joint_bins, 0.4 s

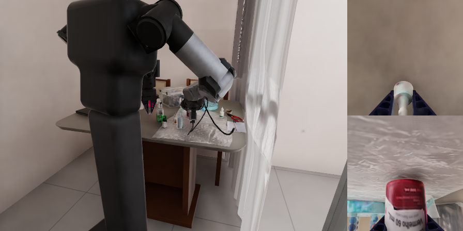R joints -40 -38 56 -89 160 -30 -56, 488 -35 41, 58 43 -69, -59 81 0, 35. L joints -53 49 -61 -101 62 82 -32, 333 159 35, 2 4 -100, 87 -50 0, 21. Camera -519 -638 442, 76 55 -35, 59 -81 0

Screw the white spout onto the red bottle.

120 126 138 129 115 137 120 0 125 131 131 123 132 133 126 0
